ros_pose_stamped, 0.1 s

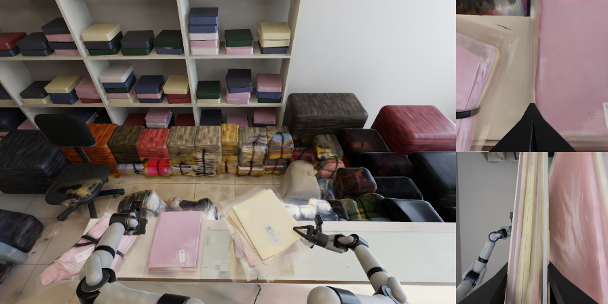R 446 -222 213, 36 93 -1, 2 -2 -100, 28. L 447 486 208, 37 0 -93, 2 -100 0, 0. Camera -52 53 1212, 71 3 -71, 3 -100 -2
right_pose: {position: {x: 0.4459, y: -0.2215, z: 0.2129}, orientation: {x: -0.699, y: 0.121, z: -0.139, w: 0.691}}
right_gripper: {position: 0.0283}
left_pose: {position: {x: 0.4474, y: 0.4856, z: 0.2078}, orientation: {x: -0.982, y: -0.012, z: -0.190, w: 0.000}}
left_gripper: {position: 0.0000}

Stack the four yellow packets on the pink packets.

right_pose: {position: {x: 0.4518, y: -0.2434, z: 0.1789}, orientation: {x: -0.691, y: 0.127, z: -0.128, w: 0.700}}
right_gripper: {position: 0.0224}
left_pose: {position: {x: 0.4475, y: 0.4854, z: 0.2077}, orientation: {x: -0.982, y: -0.013, z: -0.190, w: 0.000}}
